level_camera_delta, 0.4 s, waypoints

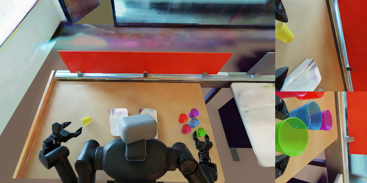R 556 1276 344, 23 38 90, 97 0 -25, 70. L -439 1075 346, 33 58 74, 92 -2 -40, 92. Camera 1327, 1 86 51, 100 -1 0

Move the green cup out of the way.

R496464489500500500496
